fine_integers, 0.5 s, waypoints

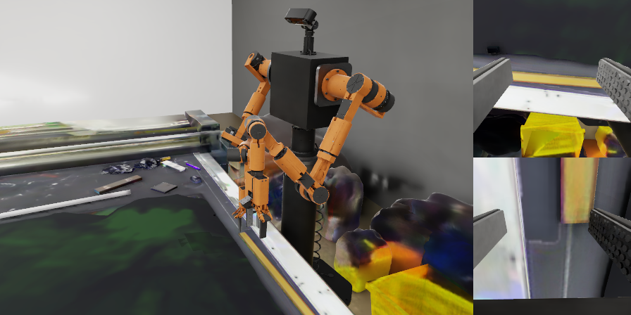R 282 51 24, 0 0 -100, 99 -10 0, 72. L 451 407 239, 1 2 -100, 0 -100 -2, 73. Base. Camera 1013 1397 899, -42 -84 -34, -89 45 0
28159,5083,2391,-23320,-21024,-73,7246,45079,40686,23864,-31235,-72,-154,7260,0,0,0

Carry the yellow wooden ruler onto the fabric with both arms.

28142,5083,2383,-23316,-21026,-70,7246,45097,40699,23883,-31220,-77,-139,7260,1762,1805,208
